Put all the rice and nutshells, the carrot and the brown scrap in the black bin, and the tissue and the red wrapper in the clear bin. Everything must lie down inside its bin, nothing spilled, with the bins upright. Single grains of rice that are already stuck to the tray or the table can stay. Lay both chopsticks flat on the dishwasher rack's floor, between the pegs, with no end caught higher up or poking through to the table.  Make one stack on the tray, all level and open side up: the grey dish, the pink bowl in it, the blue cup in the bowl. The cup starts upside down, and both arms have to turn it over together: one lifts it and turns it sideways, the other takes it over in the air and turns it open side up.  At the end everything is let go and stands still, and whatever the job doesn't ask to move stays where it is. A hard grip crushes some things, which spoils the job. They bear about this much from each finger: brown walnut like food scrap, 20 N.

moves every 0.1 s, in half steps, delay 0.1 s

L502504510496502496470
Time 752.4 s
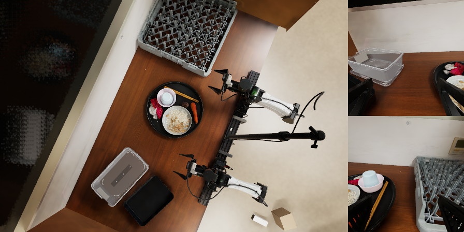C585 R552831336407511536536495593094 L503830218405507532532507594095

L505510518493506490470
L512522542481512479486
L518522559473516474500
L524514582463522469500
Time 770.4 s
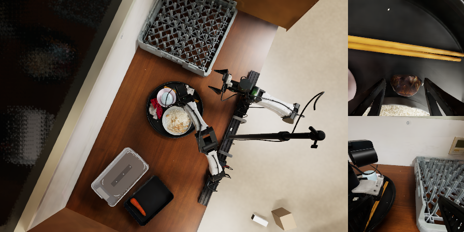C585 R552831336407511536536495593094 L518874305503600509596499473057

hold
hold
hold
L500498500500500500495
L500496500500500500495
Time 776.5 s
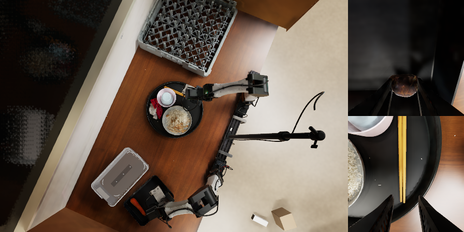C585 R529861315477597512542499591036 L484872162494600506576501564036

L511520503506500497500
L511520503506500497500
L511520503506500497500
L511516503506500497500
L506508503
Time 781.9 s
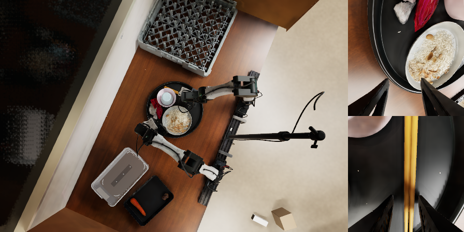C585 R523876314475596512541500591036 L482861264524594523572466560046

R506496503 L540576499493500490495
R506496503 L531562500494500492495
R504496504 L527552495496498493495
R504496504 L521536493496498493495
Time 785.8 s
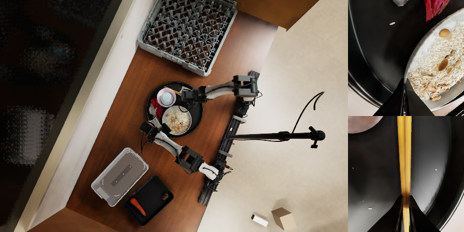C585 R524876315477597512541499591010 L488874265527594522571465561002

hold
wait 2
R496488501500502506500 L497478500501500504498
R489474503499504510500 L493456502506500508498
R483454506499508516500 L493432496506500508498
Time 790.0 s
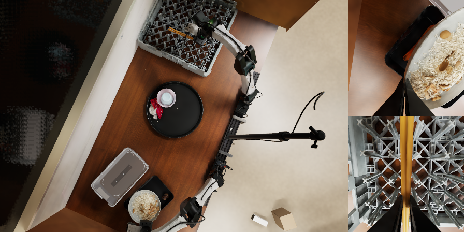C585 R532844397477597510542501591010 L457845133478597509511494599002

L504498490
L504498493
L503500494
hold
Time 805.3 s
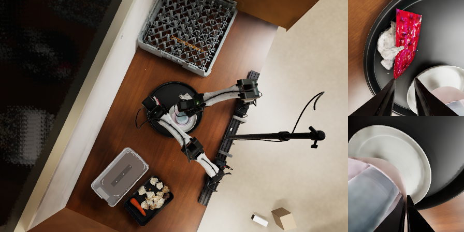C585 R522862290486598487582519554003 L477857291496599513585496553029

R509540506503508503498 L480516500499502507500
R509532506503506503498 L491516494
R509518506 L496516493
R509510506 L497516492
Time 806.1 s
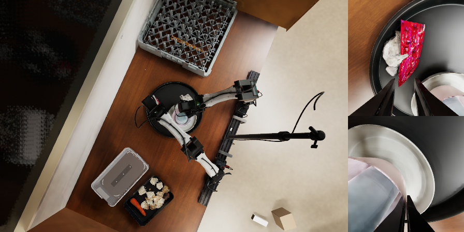C585 R522867291484598488583520552003 L475858292493599514585499552029

L497508494
R501496501 L499502496
R501496501
R501496501
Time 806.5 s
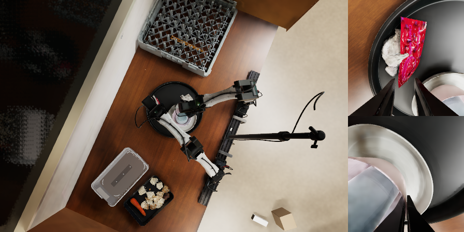C585 R523868291484598488584520551003 L475859291494599512585499552029

R501496501
R501496501
hold
hold
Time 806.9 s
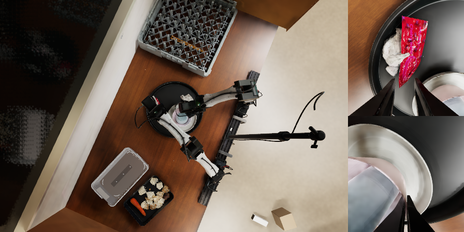C585 R523868291483598489584520551003 L475859291494599512585499552029

hold
R500498500500498500518 L499498501500500500540
R500496500500498500518 L499498501500500500540
R500496500500498500512 L499498501500500500540
L499498501500500500526
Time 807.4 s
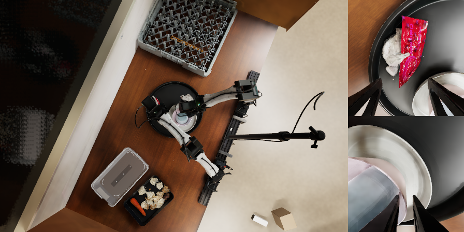C585 R523868291483598489584520551020 L475859291494599512585499552080

L497510503500504500514
L496522504499508499500
L494542506499512499500
L490556510499514499500
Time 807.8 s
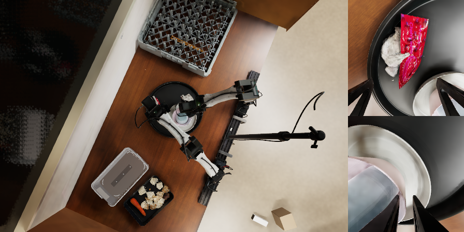C585 R523868291484598489584520551020 L475862291495599511586499551093

R497498497 L490560513500512500500
L493566513499508499500
L492556517
L492548520500504500500
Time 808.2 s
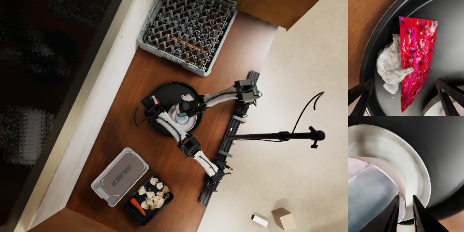C585 R523868291484598489583520552020 L473871293495599511588499547093

L489522526
L488494527506502506500
L493494521
L497494517
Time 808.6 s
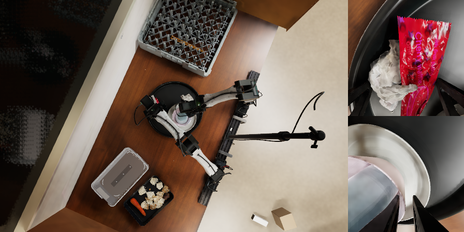C585 R523868291484598489583520552020 L471876294495599511589500546093

L500496514
L499496513
L499496513
L499496510
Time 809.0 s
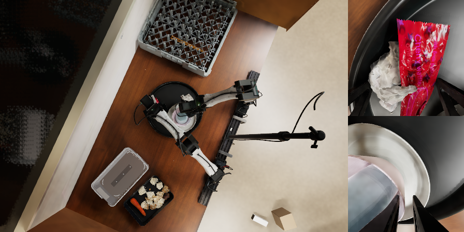C585 R523868291484598489583520552020 L471876295495599511589500546093

L499496507
L500496506
L499496504
hold
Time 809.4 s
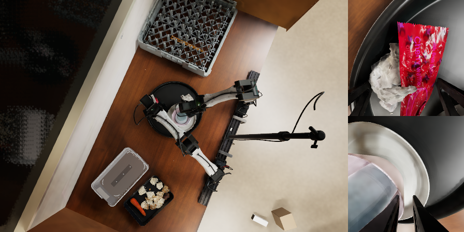C585 R523868291484598489583520552020 L471875296494599512589500546093

hold
hold
R490472499499500507500 L501498501501500499470
R482444499497500511500 L501498501501500499470
R489424503497500511500 L501500501501500499485
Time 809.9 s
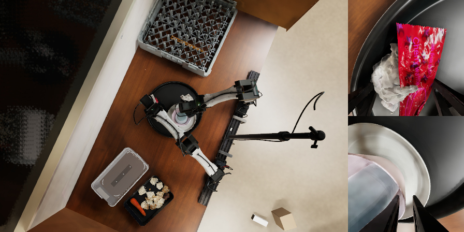C585 R523866291483598489583521552020 L470875296494599512589500546073

R499416507499500510500 L503502500501500499494
R516432513500502500500 L503502500501500499495
R521444515501502496500 L504502499500500497495
R519466512501502493500 L506502497500500497505
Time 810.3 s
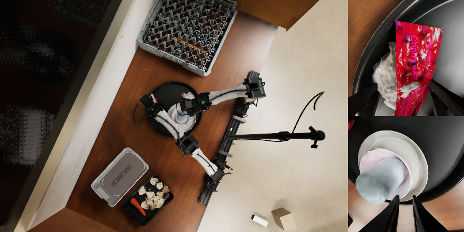C585 R524853291481597488582523552020 L470875296493599513589500546068

R514478511 L506502497
R507490510 L506502497
R504496510 L506502497
R502498510 L504502496
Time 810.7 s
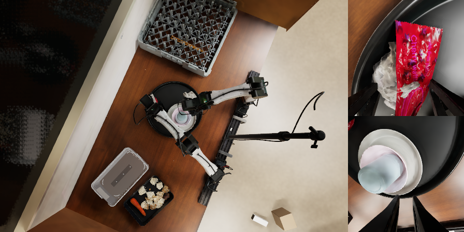C585 R526849292482598488583521552020 L470875296493599513589500546068

R502500510 L503502497
R502500510 L504500499
R502502510 L504500499
R500500508 L504500499
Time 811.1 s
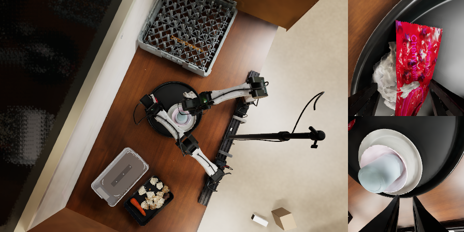C585 R526849292483598488583521552020 L470875296493599513589500546068

R502502507 L503500497
R501502504 L503500497
hold
hold
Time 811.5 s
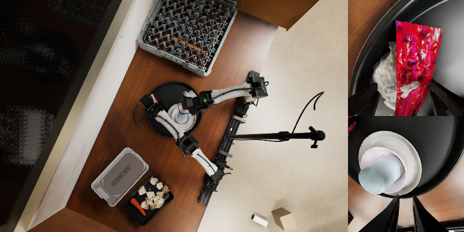C585 R526849292482598488583521551020 L470875296494599513589499546068

hold
R501502501501500499540 L499478501501500501500
R501502501501500499540 L497458506506500506500
R501502501501500499540 L489432511509500508500
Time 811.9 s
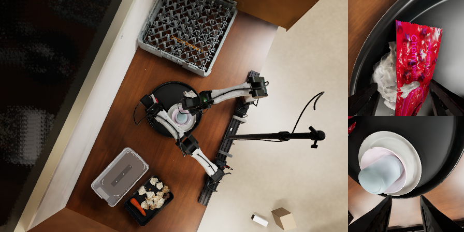C585 R526849292483598488583521551050 L471875296494599513589499546068

R500502500501500499535 L482410516510500513500
R499502501503494497523 L476370522517500520500
R497504500503488497506 L468338527523500525500
R490490499506472500500 L475310517526500528500
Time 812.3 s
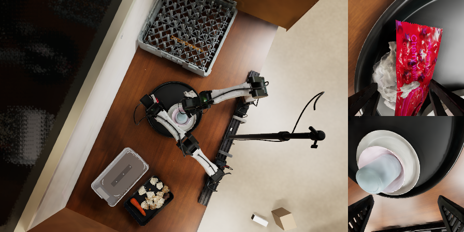C585 R527849293484598489583520553094 L472869295496599512589498546068

R487480499510460501500 L473294513530498532500
R479482493513442501500 L462316482524496529500
R473494490516430498500 L448346455517494525500
R463510484518418495500 L428402413506490517500
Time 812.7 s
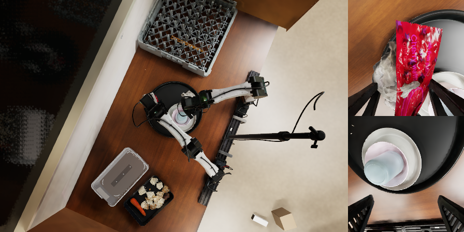C585 R525843292486598489568518571094 L471844293488597521588501547068

R456518477520410497500 L411440382497486511500
R450518471521406501500 L407456363494486509500
R450516465521404501500 L407456360496488510500
R451514467521404501500 L412452358499490513500
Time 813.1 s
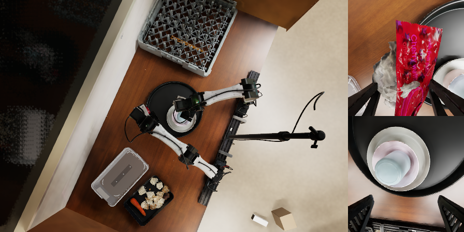C585 R519844290490599491537512592094 L460843274489598515584501555068

R450516468521406501500 L416450357500492514500
R464534474520416500500 L416454357502492516500
R476552476518426498500 L419460357500492517500
R488574483514446497500 L419462357502492521500
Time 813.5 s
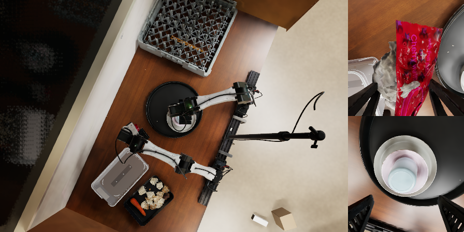C585 R512844286491599495495504600094 L447842249488598513578502562068

R490586487510462498500 L419462357502494524500
R503592491508478494500 L420464355502494527500
R514600494507486490500 L420466355502494527500
R513584493506492491500 L422472357500492528500
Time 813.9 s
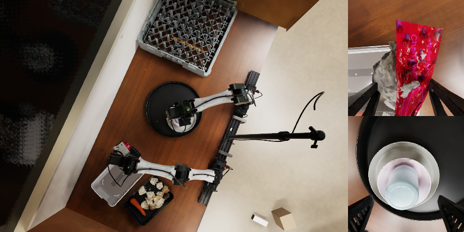C585 R509852285487599496477501597094 L435842225480597513572506569068

R513568493506494491500 L417474361499492533500
R511552491506496491500 L422508379498494525500
R513546493504496490500 L433542393496496516500
R515544493504496490500 L448578430496500504500
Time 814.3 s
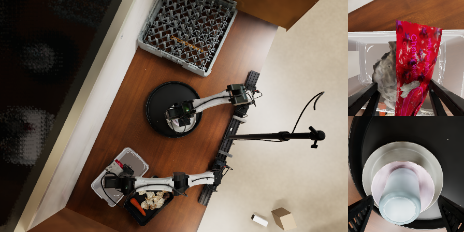C585 R508856285486599496476500597094 L424841202467594511566514574068

R514544491504496490500 L463592455497502497500
R515542493504496490500 L474592481497502494500
R515542493504496490500 L479588490497502494500
R515536493503498491500 L486572492499502496500
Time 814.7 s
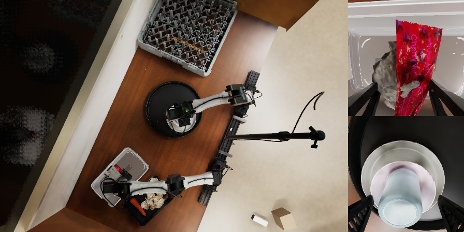C585 R509858285488599497475500597094 L420856195472595511566511574068

R507520496 L494568492
R501506499 L491554492
L490540490
L483516489497500506500
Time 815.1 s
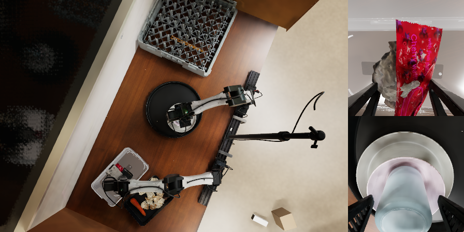C585 R510862284491600498474500597094 L421867195475596511567509574068

L486514489497500506500
L491514489
L491506489
L487498490
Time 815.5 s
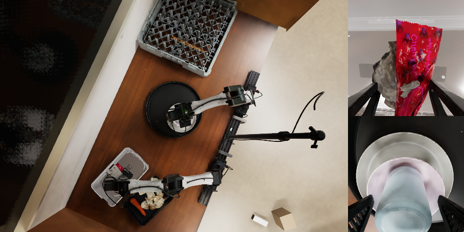C585 R510862284490600498474500597094 L420869195475596511567509574068

L487498490
L490498490
L493500490
L493500493
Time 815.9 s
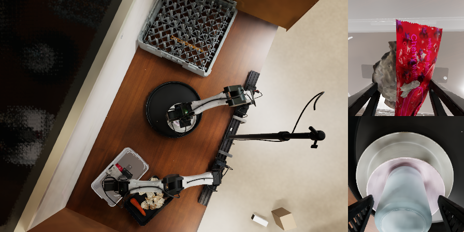C585 R510862284490600498474500597094 L419869195473596511567510574068

L494500494
L494500497
L494500497
L496498499
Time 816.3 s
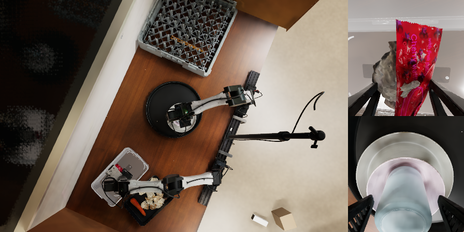C585 R510862284490600498474500597094 L419869194473596511567510574068

L497498497
hold
hold
hold
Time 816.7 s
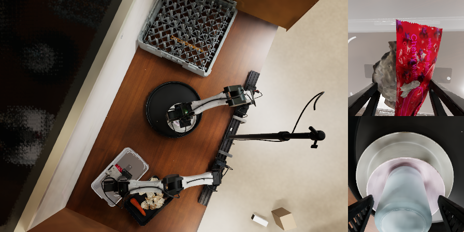C585 R510862284490600498474500597094 L419868194472596510567511574067

hold
hold
R500500500500500500464 L501500501500500500527
R500500500500500500464 L500500500500500500527
R500498500500500500483 L501500501500500500515
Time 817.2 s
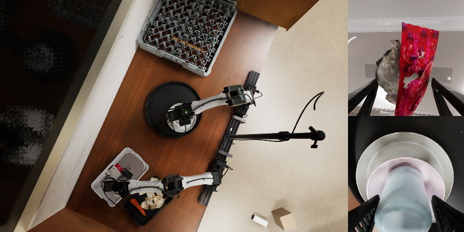C585 R510862284490600498474500597070 L418869194472596510567511574086

R500498500500500500494
R500498500500500500494
R500498500500500500494
R500498500500500500504
R490472496500500506500 L497492500
R480446495497500511500 L492484500500500500500
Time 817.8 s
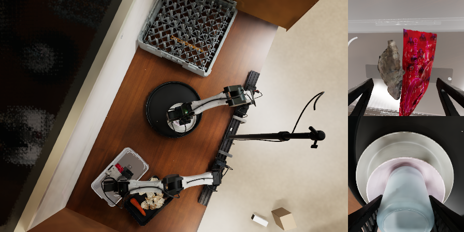C585 R510862284491600498474500597064 L418868194472596510567511574093

R479418493496500513500 L489444500500500508500
R474394492496500516500 L490412502499500513500
R479370493493498518500 L500376503500498517500
R487352493489494523500 L497334506502496527500
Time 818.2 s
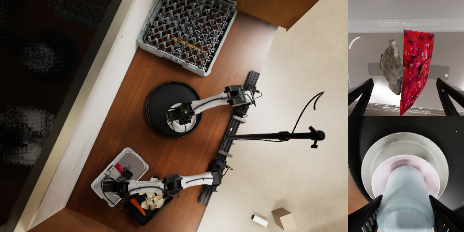C585 R510855284493600498474500597064 L418864194472596510567511574093

R500360494478486534500 L522328524510486518500
R511374494467476546500 L546334542517474508500
R515412490457466553500 L570372563528462488500
R515452490453462552500 L587408582536452474500
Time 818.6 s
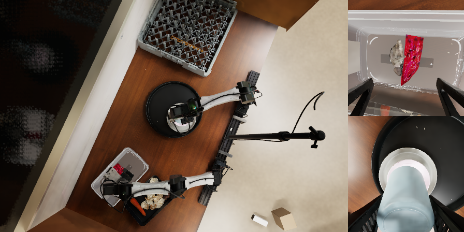C585 R510840283476596488468504595064 L424846195471595510561510579093

R511480486451456550500 L600426598545448465500
R515490479450452549500 L608424602549444461500
R514486474448450550500 L620420600553442457500
R512478470446450553500 L623420600555440455500
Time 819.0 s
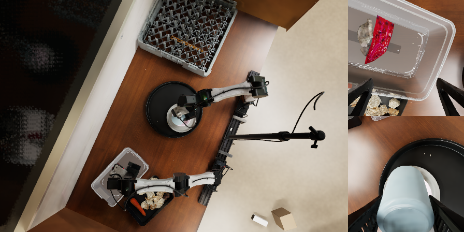C585 R508840283453579461451513586064 L441839207489597522539484591093

R512476467444450555500 L625428604556442451500
R517478469444450552500 L625436607557444447500
R519480469446452547500 L622440610559446440500
R519496471447452540500 L622442610560446435500
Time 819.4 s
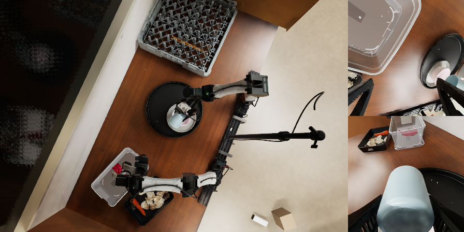C585 R505838280441546434430512571064 L459833220505590543506457590093

R525498477457456530500 L620440609558446428500
R525490483464462523500 L622434607557446421500
R524468487472470520500 L618430606547444412500
R521464493479478516500 L615430603537442402500
